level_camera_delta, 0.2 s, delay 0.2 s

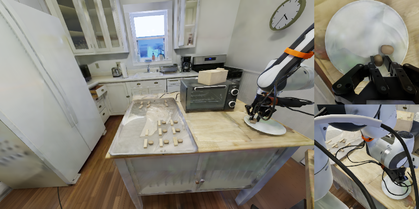R 583 404 492, 0 100 -1, -94 0 34, 29. Camera 428, -3 47 88, 100 7 0

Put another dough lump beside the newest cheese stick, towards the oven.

R502499501500500500501
